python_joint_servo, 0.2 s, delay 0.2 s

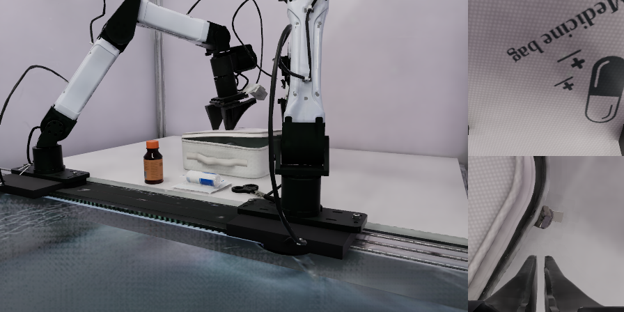R joints 19 99 57 -4 -8 -6, 401 -148 80, 61 36 -71, 49 -87 -1, 0. L joints -37 125 111 -63 0 0, 359 38 107, 19 -14 -97, -60 -80 0, 85. Camera -570 -490 237, 87 46 -19, 47 -88 0
right.servo_j([0.333, 1.729, 1.001, -0.070, -0.136, -0.112])
right.gripper.move(0.000)
left.servo_j([-0.644, 2.187, 1.943, -1.103, 0.000, -0.007])
left.gripper.move(0.085)

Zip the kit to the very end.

right.servo_j([0.280, 1.826, 1.120, -0.106, -0.301, -0.280])
left.servo_j([-0.644, 2.207, 1.920, -1.120, -0.003, 0.002])
left.gripper.move(0.086)
